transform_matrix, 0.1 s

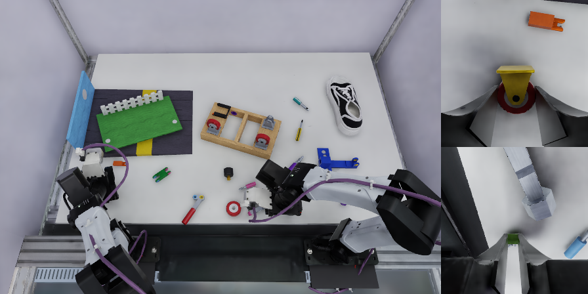R 119 -172 14, 1 9 -100, 100 -2 1, 13. L 189 392 23, 74 12 -66, 16 -99 -1, 45. Camera -181 12 955, 48 2 -88, 1 -100 -2
right matrix: 0.022 1.000 0.013 0.119 0.996 -0.023 0.089 -0.172 0.089 0.011 -0.996 0.014; gripper: 0.013
left matrix: 0.657 0.158 0.737 0.189 0.100 -0.987 0.123 0.392 0.747 -0.007 -0.665 0.023; gripper: 0.045

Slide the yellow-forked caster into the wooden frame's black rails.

right matrix: 0.032 0.999 0.003 0.117 0.996 -0.032 0.089 -0.173 0.089 0.001 -0.996 0.017; gripper: 0.001
left matrix: 0.657 0.158 0.737 0.189 0.100 -0.987 0.123 0.392 0.747 -0.007 -0.664 0.023; gripper: 0.034
